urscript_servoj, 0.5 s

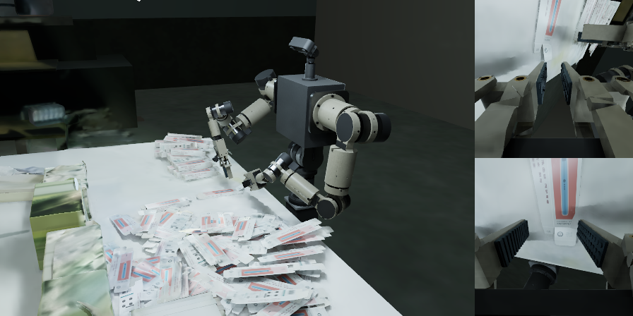R joints 152 -100 39 74 65 -106 -107, 334 -123 76, -19 31 -93, -9 -95 -30, 57. L joints -96 -90 147 -111 -40 61 -70, 282 -15 80, -5 -89 -45, 25 -45 85, 17. Camera 944 1677 861, -32 -88 -34, -94 34 0
servoj([2.6449, -1.7433, 0.6764, 1.2968, 1.1297, -1.8438, -1.8723]) # right
rq_move(62) # right
servoj([-1.6697, -1.5745, 2.5705, -1.9341, -0.6992, 1.0612, -1.2297]) # left
rq_move(197) # left

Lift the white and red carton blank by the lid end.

servoj([2.5720, -1.6871, 0.7217, 1.4490, 1.0323, -1.8030, -1.8823]) # right
rq_move(37) # right
servoj([-1.6617, -1.6453, 2.5552, -1.8458, -0.6983, 1.0712, -1.2131]) # left
rq_move(195) # left
